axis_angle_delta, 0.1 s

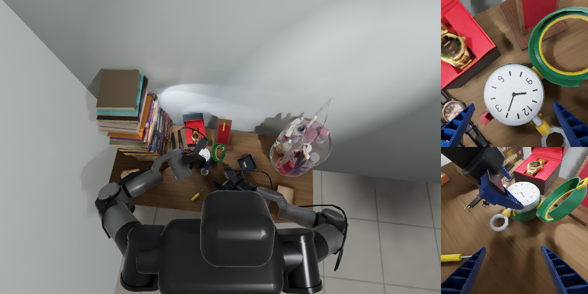R 302 -2 96, 51 60 -62, 69 -71 -11, 75. L 405 104 77, 40 -24 -89, -52 -86 0, 100. Camera 70 10 1239, 32 -1 -95, 1 -100 1

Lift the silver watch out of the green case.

right gripper: 7.5
left position: 1.0 -0.6 -1.7; rotation: 0.31 -0.34 -0.89 0.4; gripper: 10.1
